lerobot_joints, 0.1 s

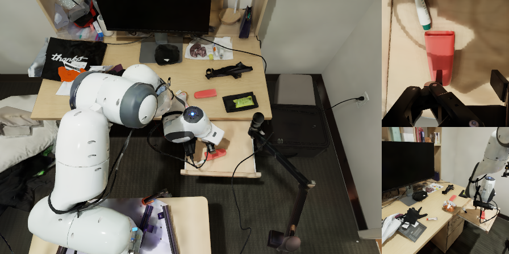R joints -16 45 -15 -126 57 181 -5, 385 -386 -2, 6 -26 -96, 98 21 0, 64. Camera -67 -272 1080, 45 -2 -89, -4 -100 0
{"j1.pos": -16.4, "j2.pos": 44.9, "j3.pos": -15.5, "j4.pos": -126.2, "j5.pos": 56.9, "j6.pos": 181.4, "j7.pos": -4.5, "grip.pos": 73}

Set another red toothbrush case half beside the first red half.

{"j1.pos": -22.4, "j2.pos": 43.5, "j3.pos": -10.8, "j4.pos": -128.4, "j5.pos": 58.0, "j6.pos": 186.3, "j7.pos": -8.4, "grip.pos": 73}
